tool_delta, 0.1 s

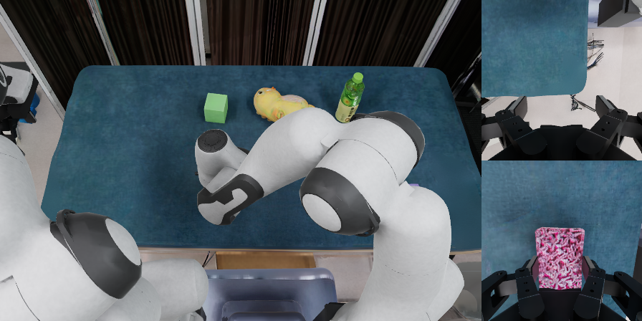R -67 1104 503, -1 100 0, -1 0 -100, 53. L -479 761 501, 2 100 -1, -2 -1 -100, 85. Camera 1151, 0 87 50, 100 0 0

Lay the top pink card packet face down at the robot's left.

R480508500500501498487 L500500500
